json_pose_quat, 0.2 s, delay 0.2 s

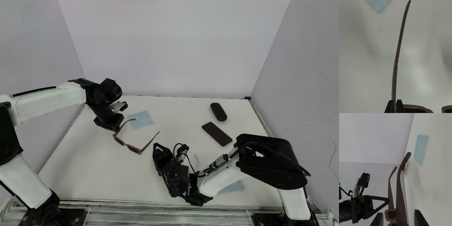R 224 56 139, 90 43 -7, -3 -11 -99, 33. L 309 238 152, 19 -14 -97, -37 -93 6, 3. Camera -172 9 674, 75 0 -66, 2 -100 2
{"right": {"position": [0.224, 0.056, 0.139], "rotation": [0.560, -0.634, 0.365, -0.389], "gripper": 0.033}, "left": {"position": [0.309, 0.238, 0.152], "rotation": [0.050, 0.976, -0.183, 0.109], "gripper": 0.003}}

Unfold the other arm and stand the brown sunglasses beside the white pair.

{"right": {"position": [0.221, 0.013, 0.146], "rotation": [0.532, -0.661, 0.332, -0.412], "gripper": 0.036}, "left": {"position": [0.289, 0.220, 0.149], "rotation": [0.091, 0.976, -0.179, 0.088], "gripper": 0.000}}
